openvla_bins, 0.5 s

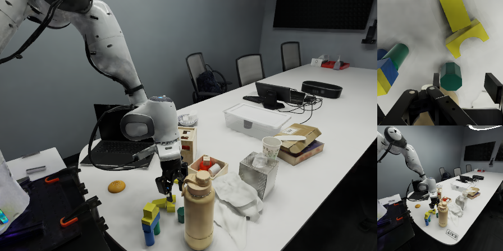R -45 243 778, 12 95 29, 60 -30 74, 62. Camera 648, -1 -90 -44

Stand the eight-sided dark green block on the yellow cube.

138 137 119 122 188 143 184
